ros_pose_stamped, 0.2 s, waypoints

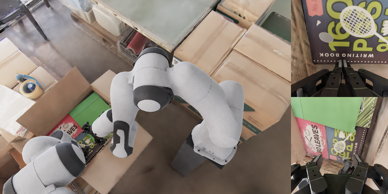R 462 58 364, 36 36 -86, -92 0 -38, 62. L 437 162 252, -21 0 -98, -1 -100 0, 1. Camera 36 121 1557, 27 -32 -91, -77 -63 0
right_pose: {position: {x: 0.4619, y: 0.0583, z: 0.3641}, orientation: {x: -0.706, y: 0.657, z: -0.009, w: 0.263}}
right_gripper: {position: 0.0621}
left_pose: {position: {x: 0.4369, y: 0.1624, z: 0.2517}, orientation: {x: -0.995, y: 0.003, z: 0.104, w: 0.002}}
left_gripper: {position: 0.0011}

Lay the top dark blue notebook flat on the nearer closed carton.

right_pose: {position: {x: 0.4619, y: 0.0583, z: 0.3641}, orientation: {x: -0.706, y: 0.658, z: -0.009, w: 0.262}}
right_gripper: {position: 0.0619}
left_pose: {position: {x: 0.4299, y: 0.1628, z: 0.2539}, orientation: {x: -0.995, y: 0.002, z: 0.104, w: 0.001}}
left_gripper: {position: 0.0000}
